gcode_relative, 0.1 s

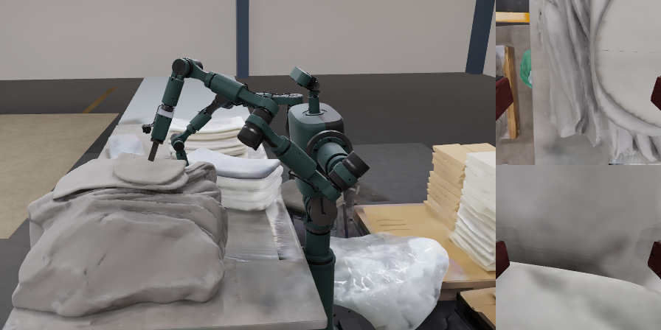R 483 -429 36, -19 -15 -97, 81 -59 -7, 85. L 585 273 498, 35 -1 -94, -2 -100 0, 85. Camera 441 1714 971, -10 -93 -34, -99 11 0

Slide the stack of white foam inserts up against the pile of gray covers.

T1 G91 G1 X-2.2 Y-5.4 Z-0.1 A0.1 B-0.1 C-0.9 S86.0
T2 G91 G1 X0.0 Y0.0 Z0.0 A0.0 B0.0 C0.0 S85.6
